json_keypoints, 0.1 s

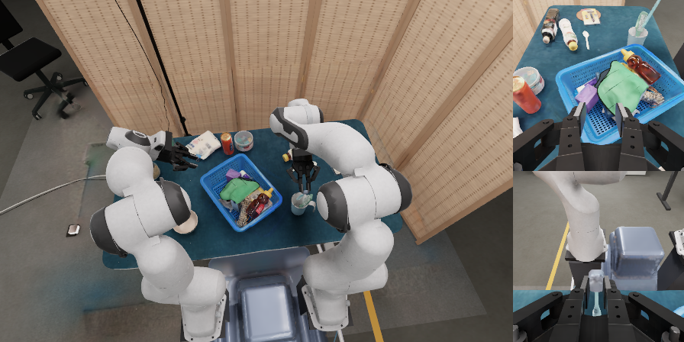R 326 -186 302, -79 -3 -61, -4 100 1, 15. L 503 259 280, 4 -76 -65, -100 -5 0, 35. Camera -166 21 1248, 53 -2 -85, -8 -100 -2
{"right": {"points": [420.7, -181.9, 375.1, 326.7, -203.2, 301.6, 325.1, -167.9, 301.7]}, "left": {"points": [499.2, 350.2, 358.0, 475.9, 257.4, 280.4, 531.1, 260.0, 280.4]}}

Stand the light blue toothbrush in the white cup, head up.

{"right": {"points": [425.3, -181.6, 337.4, 330.9, -195.5, 263.9, 330.0, -175.2, 264.0]}, "left": {"points": [499.3, 350.4, 357.9, 476.0, 257.6, 280.4, 531.2, 260.2, 280.4]}}
